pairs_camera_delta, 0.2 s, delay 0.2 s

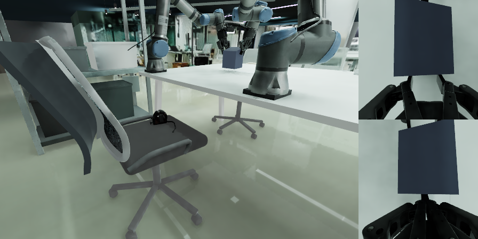R 461 -492 1293, -19 77 61, 78 -26 57, 0. L 370 -533 1399, 22 97 13, -78 25 -57, 50. Camera 192, -2 -92 -39

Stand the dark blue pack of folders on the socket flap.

R: position x=+32 y=-9 z=+37 rotation rx=+0.3 ry=+1.2 rz=+1.2 grip=-1 | L: position x=+42 y=-7 z=+34 rotation rx=-0.7 ry=+2.3 rz=+0.7 grip=-1
